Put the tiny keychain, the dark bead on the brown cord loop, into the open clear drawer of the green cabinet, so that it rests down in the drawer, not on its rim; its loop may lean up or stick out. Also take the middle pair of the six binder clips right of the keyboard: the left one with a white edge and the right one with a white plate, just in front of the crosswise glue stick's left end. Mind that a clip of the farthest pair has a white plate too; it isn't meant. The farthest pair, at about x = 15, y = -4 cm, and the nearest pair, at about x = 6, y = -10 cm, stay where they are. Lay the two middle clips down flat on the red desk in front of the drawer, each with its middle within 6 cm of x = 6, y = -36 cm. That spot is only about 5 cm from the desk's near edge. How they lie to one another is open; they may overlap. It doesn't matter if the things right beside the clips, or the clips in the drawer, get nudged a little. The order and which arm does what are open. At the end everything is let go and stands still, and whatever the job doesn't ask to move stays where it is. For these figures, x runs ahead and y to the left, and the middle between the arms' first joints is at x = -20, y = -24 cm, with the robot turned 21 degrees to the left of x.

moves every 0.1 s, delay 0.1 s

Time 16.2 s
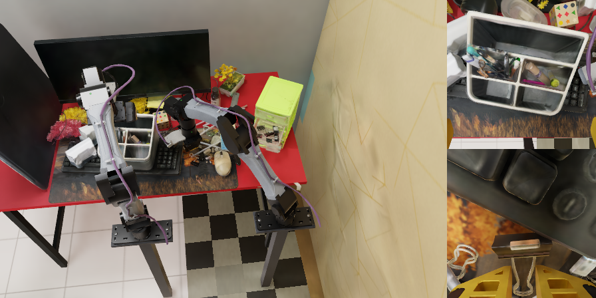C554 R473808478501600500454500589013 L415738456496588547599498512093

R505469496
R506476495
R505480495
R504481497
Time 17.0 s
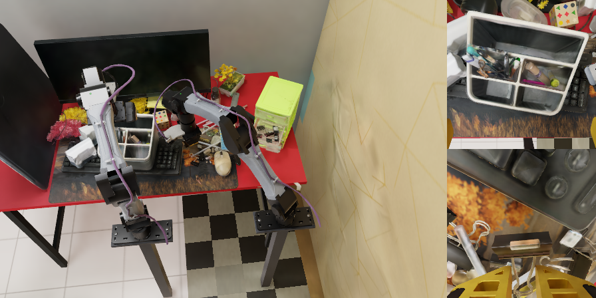C554 R473801477502600499454502589012 L415738456496588547599498512093

R500490500
R498490501
R497491500
R497493500
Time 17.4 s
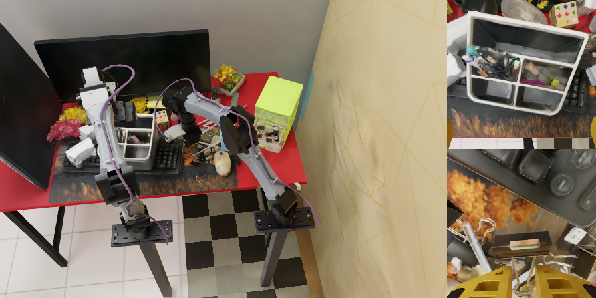C554 R474800477503600499454503589012 L415738456496588547599498512093

R498495501
R499499501
hold
hold
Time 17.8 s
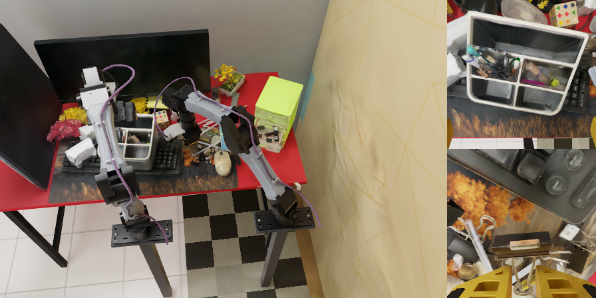C554 R473798477501600499454501589012 L415738456496588547599498512093

hold
R507500497500502500490
R514499494501504500490
R527497488502508500490
R533495488504512502490
R529497493505513502490
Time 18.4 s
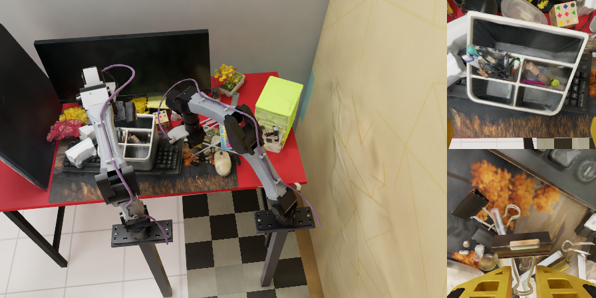C554 R480796472503600497455504589012 L415738456496588547599498512093

R529498497507514503490
R530502498507515503490
R536504494506516501490
R538502495507516501490
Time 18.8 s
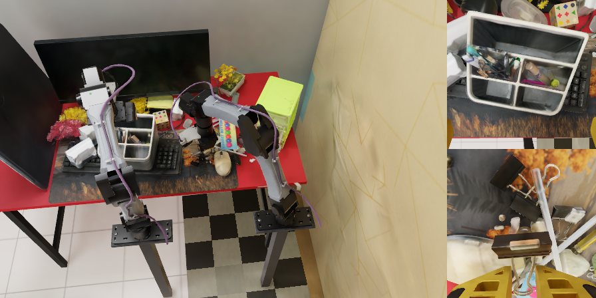C554 R491793466501600499466501594012 L415738456496588547599498512093

R537501495508516501490
R538503495508516500490
R539504495508517500490
R540506495507517500490
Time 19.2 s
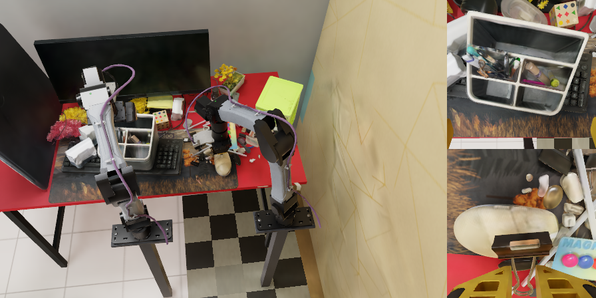C554 R504791460499600502479497598012 L415738456496588547599498512093

R541506494507517499490
R540507494507516499490
R541508493507516499490
R541509492506516499490
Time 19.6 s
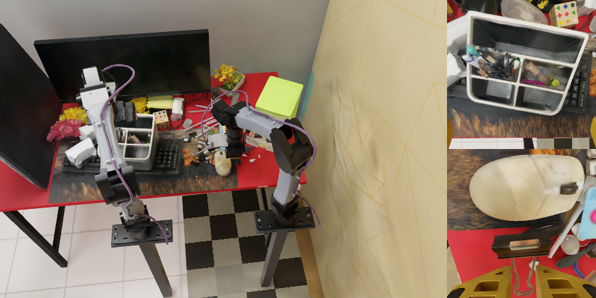C554 R517790454499600506494494600012 L415738456496588547599498512093

R542510492506516499490
R542511492506516498490
R542513492506516498490
R541515492506516498490
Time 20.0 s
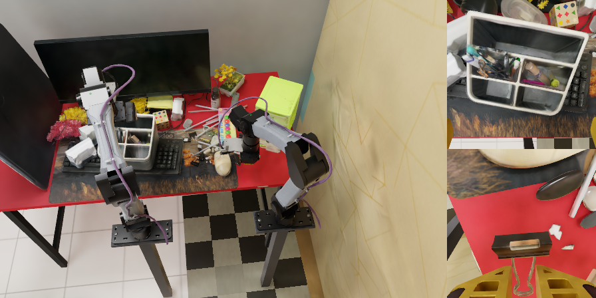C554 R530791449498600510509490599012 L415738456496588547599498512093

R542517491505516498490
R538516492505514497490
R532523495504511497490
R525528498504507497490
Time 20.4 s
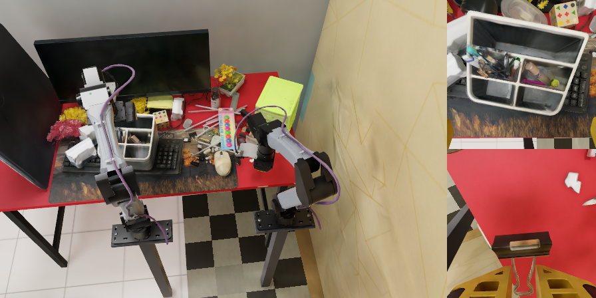C554 R543794443500599513525488596012 L415738456496588547599498512093

R517526502503504497490
R511525506503501497490
R506523510504499498490
R506526509504499498490
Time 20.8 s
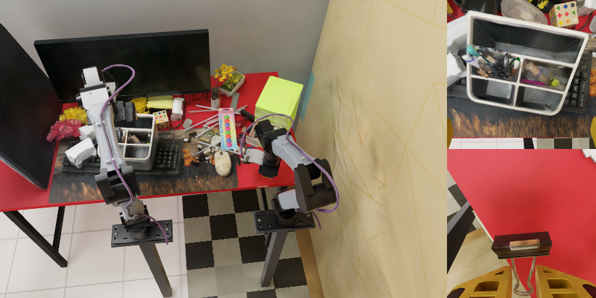C554 R547800440501599513529488595012 L415738456496588547599498512093

R505522508503500497490
R504520508503500497490
R504518508502500497490
R504519506502500497490
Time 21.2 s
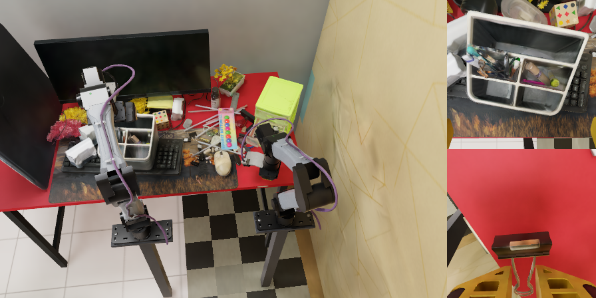C554 R548804441500599514529486595012 L415738456496588547599498512093

R505519505501500497490
R505517505501500497490
R505514505501500497490
R505511505501500497490
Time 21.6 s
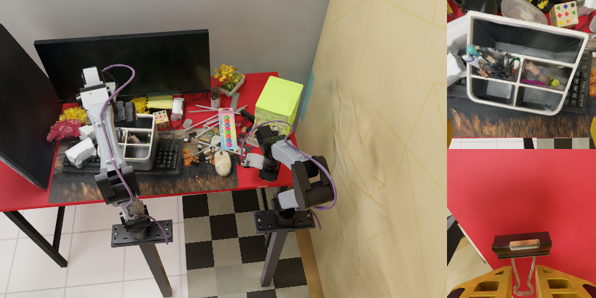C554 R548807441500599515529486595012 L415738456496588547599498512093

R505510504501500497490
R506510503501500496490
R506510503500501496490
R505508502500501497490
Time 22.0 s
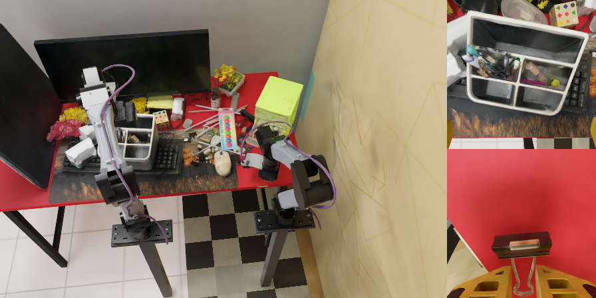C554 R548808442501599515529486595012 L415738456496588547599498512093

R503507503
R502507502
R501505501501500499514
R501502501500500500514
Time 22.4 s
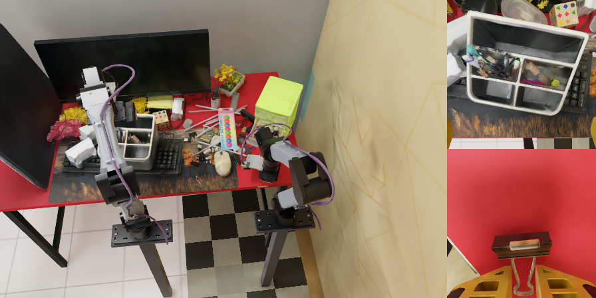C554 R549810442503599515529485594013 L415738456496588547599498512093

R500500501500500500512
hold
hold
hold
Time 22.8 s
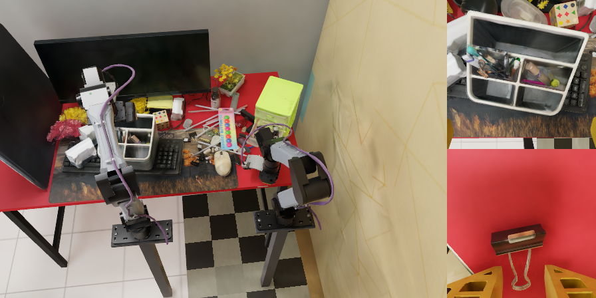C554 R549811442503599516529484594025 L415738456496588547599498512093

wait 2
R499490499
R499482499
R495462501
R491446501
R479452504500506502500
R471467502498512504500
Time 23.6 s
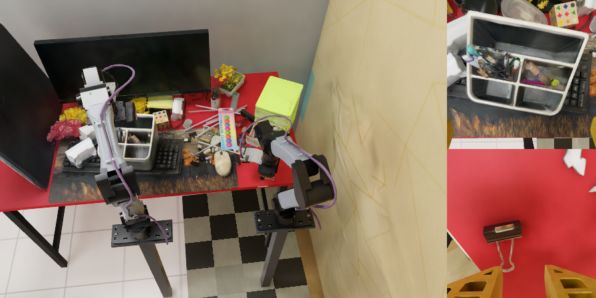C554 R546800446501598520528481594025 L415738456496588547599498512093

R469483500496517505500
R467490503496520506500
R464489509498522507500
R461489513500523508500
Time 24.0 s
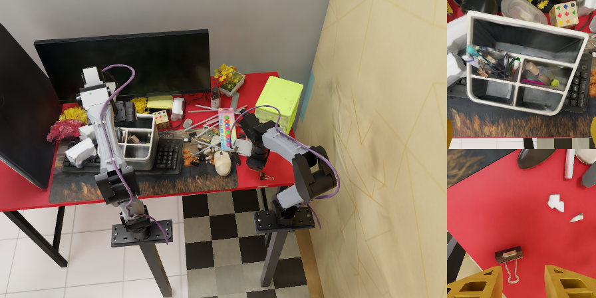C554 R535795448498598518537484591025 L415738456496588547599498512093

R459489517501523508500
R458489519502523509500
R457488521503523510500
R456488524504523510500
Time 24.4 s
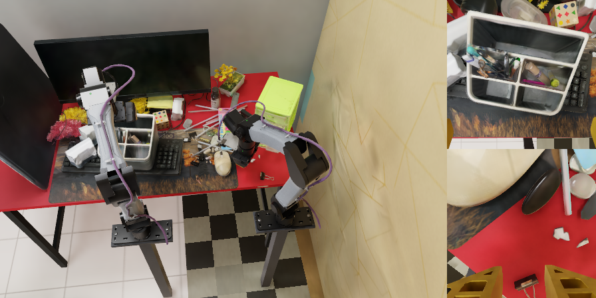C554 R523794451497599517553488584025 L415738456496588547599498512093

R454488525505523511500
R454489526505522511500
R454489527505522510500
R454489528505522510500
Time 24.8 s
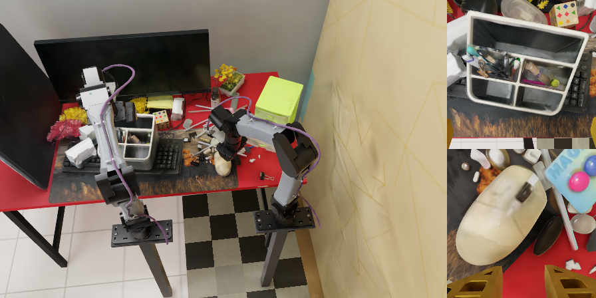C554 R510793457493598519568491573025 L415738456496588547599498512093

R455490529505522510500
R456491529505522510500
R456492529504522510500
R457492529504521510500
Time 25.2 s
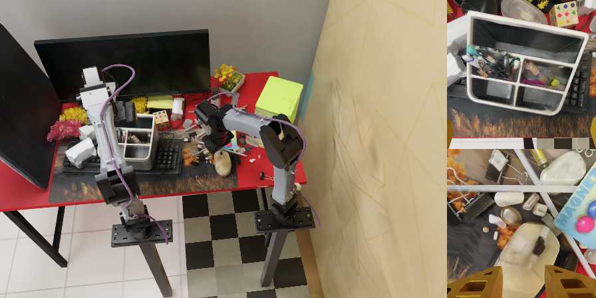C554 R497792464490597523580494560025 L415738456496588547599498512093

R469493521504516508500
R474497519504512506500
R477501517503509505500
R475503519503508504500
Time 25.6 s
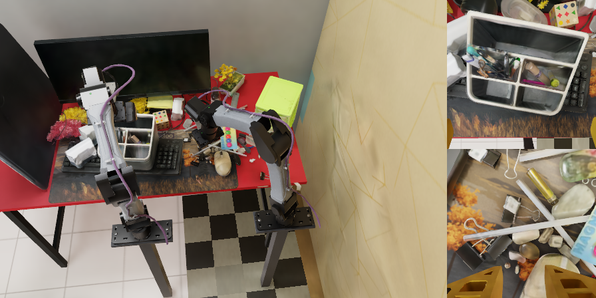C554 R488792469488596525587498549025 L415738456496588547599498512093

R477503517503507504500
R480501515504506504500
R484497512504505504500
R487499510504504503500
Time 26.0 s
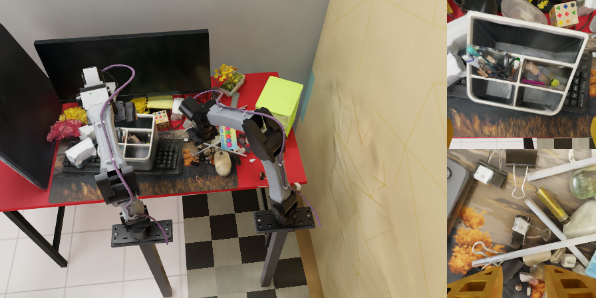C554 R484795472488596526589499545025 L415738456496588547599498512093

R489501510503503503500
R490503509503502503500
R491505509503502502500
R491505509503502502500
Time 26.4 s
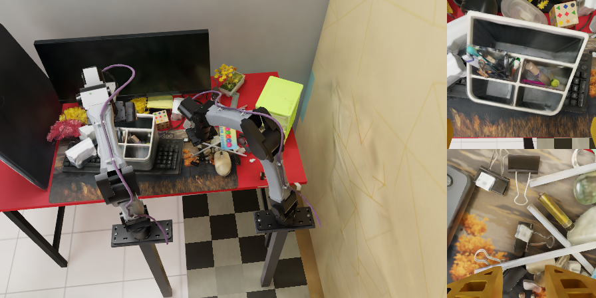C554 R482796473487595527590500544025 L415738456496588547599498512093

R493506507502502502500
R494504506502502501500
R495502505502502501500
R496502505
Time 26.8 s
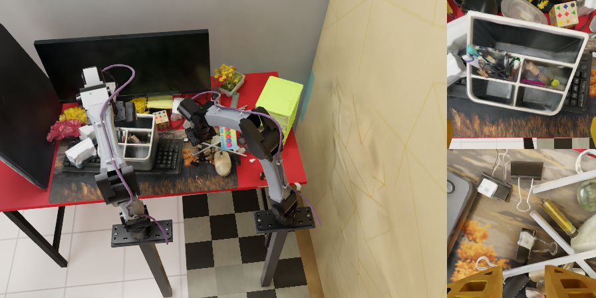C554 R481797474486595528590500544025 L415738456496588547599498512093

R496502505
R496502505
R497501504
R497499503
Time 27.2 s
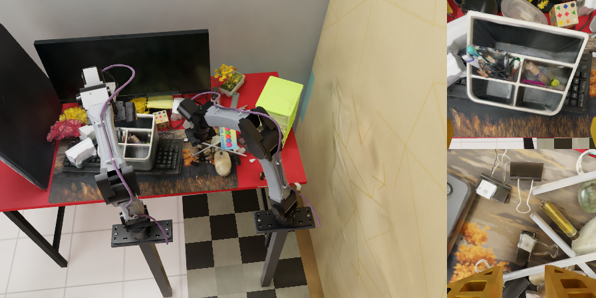C554 R481798474487595528590500543025 L415738456496588547599498512093

R497497502
R497497501
R498497501
R498498501
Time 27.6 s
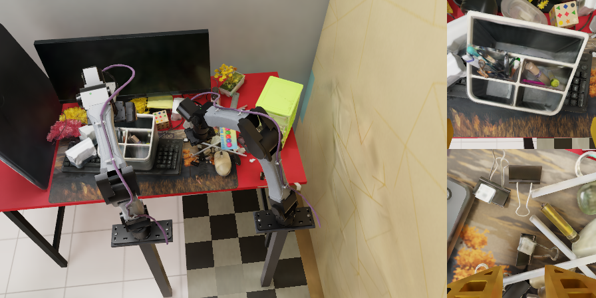C554 R481798475487595529591500542025 L415738456496588547599498512093

R499498501
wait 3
R501504502500502500500
R502509504500504500500
R503518507500507500500
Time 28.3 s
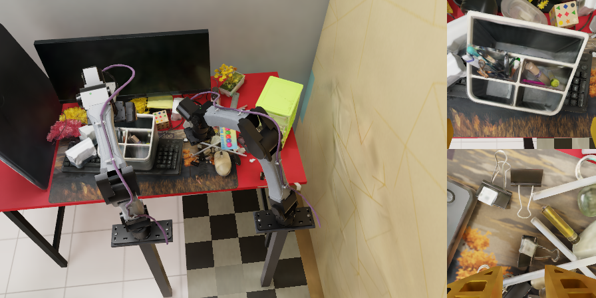C554 R480798475486595529591500542025 L415738456496588547599498512093

R504523509500508500500
R504521507500507500500
R505520504499505500500
R506519502499503499500
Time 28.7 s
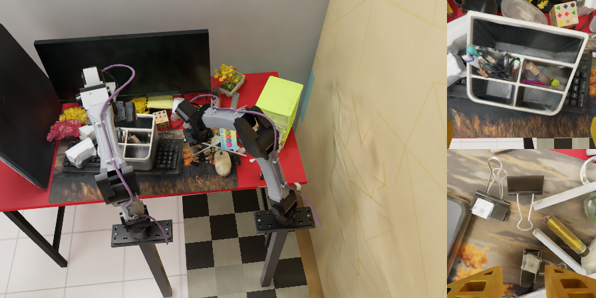C554 R479803477487594531593501537025 L415738456496588547599498512093

R508517500499503499500
R510515498498502498500
R510512497498502498500
R510510498498502498500
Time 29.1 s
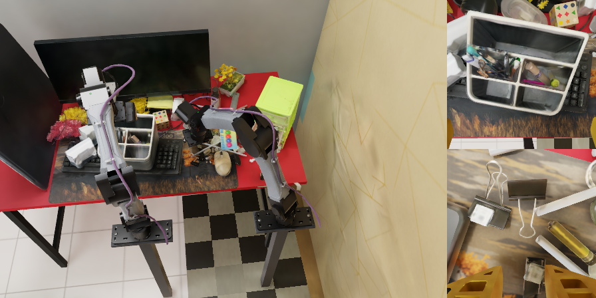C554 R478804478486594532593501536025 L415738456496588547599498512093

R510510498498502498500
R510510497498501498500
R509512498498501498500
R506512499
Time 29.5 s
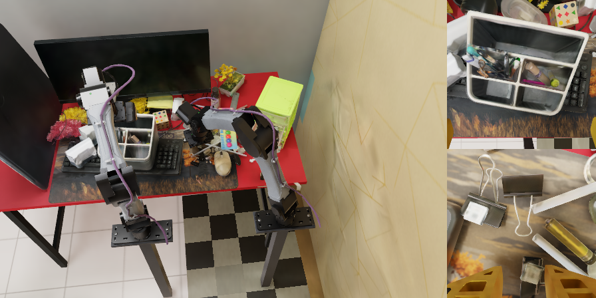C554 R479806478487594531594501535025 L415738456496588547599498512093

R502507501
R501507501
R500508501
R500507501
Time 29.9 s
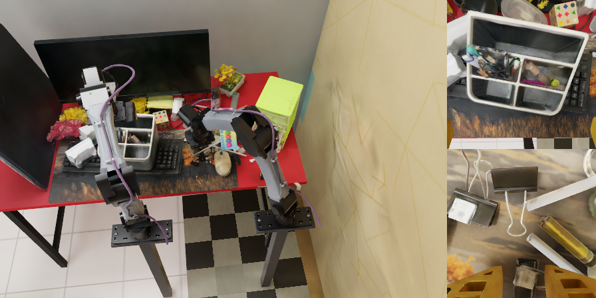C554 R480808478488595530594501535025 L415738456496588547599498512093

R501509500
R501509500
R501507500
R501504500
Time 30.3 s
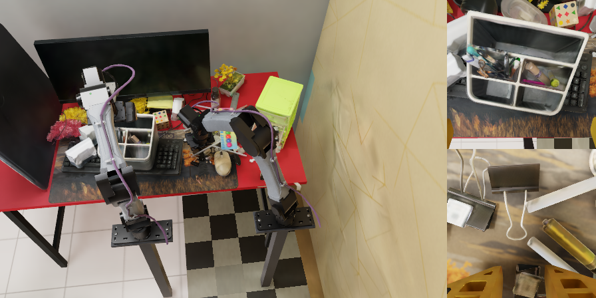C554 R480811478488595530594501535025 L415738456496588547599498512093

R501502500
R501502500
R501502500
R502502500
R502502499
R501501499
hold
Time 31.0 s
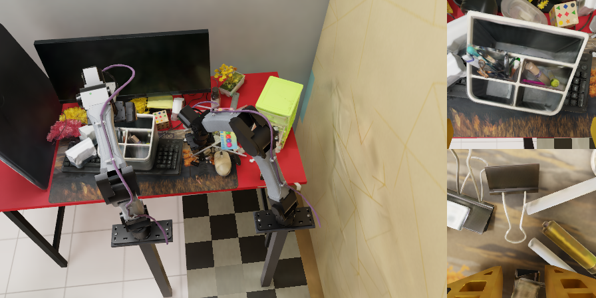C554 R480811478488594531594501534025 L415738456496588547599498512093

hold
R501501499500500499475
R501500499500500499475
R500501499500500499485
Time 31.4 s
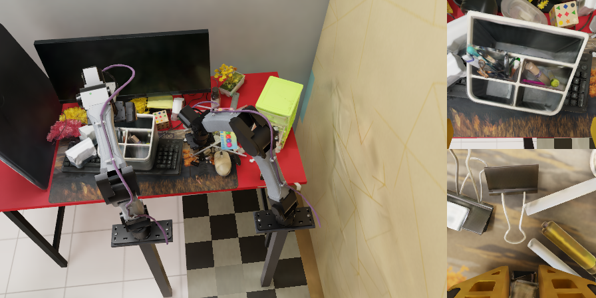C554 R480811478488594531594501534017 L415738456496588547599498512093

R500501499500500499485
R500501499500500499485
R497497499
R494494500
R492489500
R490484501
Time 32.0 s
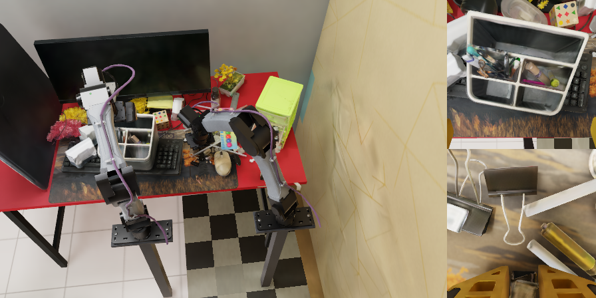C554 R480811479488594531594500534016 L415738456496588547599498512093

R492473500
R493463500
R496462499
R498463498
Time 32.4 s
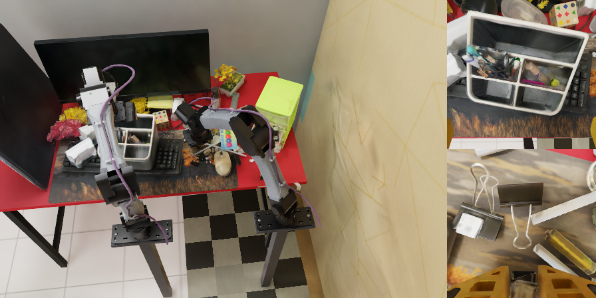C554 R478807480489595531594500534016 L415738456496588547599498512093

R499469497
R498473497
R497474498502500503490
R496474500502500503490
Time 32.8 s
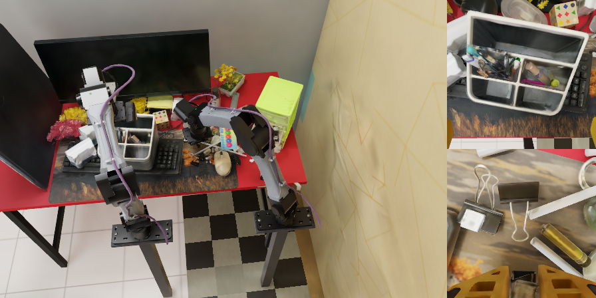C554 R479805479491595529594498534016 L415738456496588547599498512093

R495474500503500504490
R494474501503500504490
R494476501503500504490
R495481501502500503490
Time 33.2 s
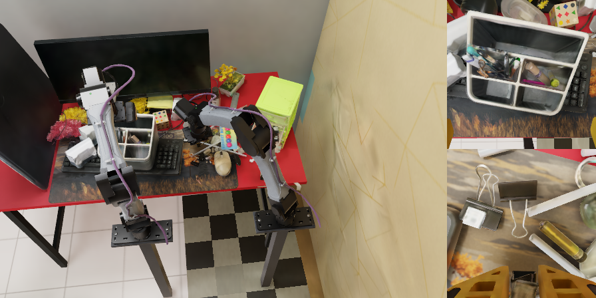C554 R479802479491595529594499534016 L415738456496588547599498512093

R497490500
hold
R501504498
R500504499
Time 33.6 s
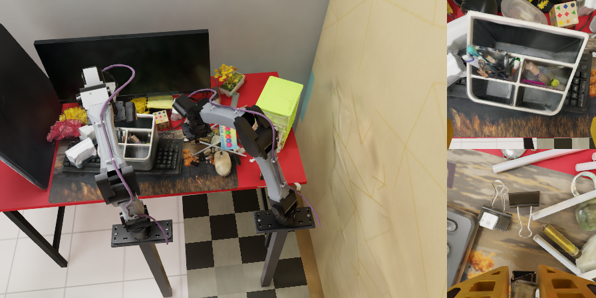C554 R478798480488594531594500534016 L415738456496588547599498512093

R500504499
R500504499
R500503500
R500504500
R500503500
R500503500
R500504499
R500503499
R500503499
R501503499
R500503499
R500503499
R500503499
R507502495500498500490
R514500490500496500490
R527497482500492500490
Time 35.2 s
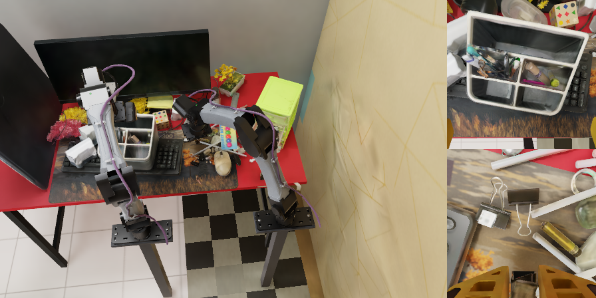C554 R479799478490595530594499534016 L415738456496588547599498512093

R531484481502489503490
R525474486505488506490
R525473490506487507490
R526479489505486506490
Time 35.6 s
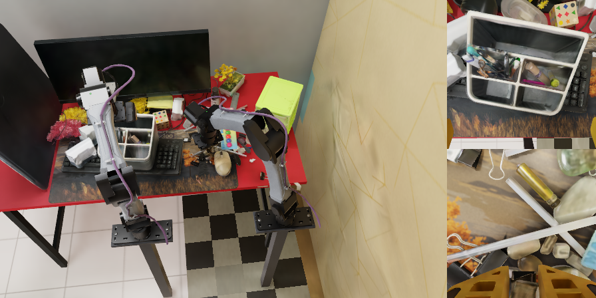C554 R490799469491596526591498541016 L415738456496588547599498512093

R531485484504485505490
R520488490504488504490
R519487490504488505490
R521488489504487505490
